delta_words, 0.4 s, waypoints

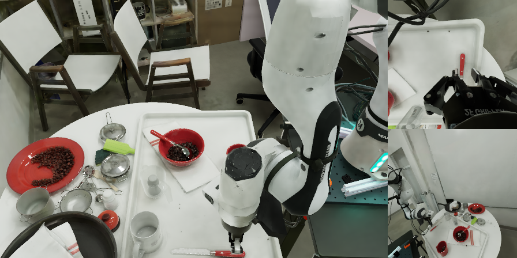R 105 787 353, 3 100 0, -3 1 -100, 38. Camera 875, 0 71 70, 100 0 0

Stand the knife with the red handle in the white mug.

R left 8 down 6 near 3 cw 1 tipleft 2 open 1
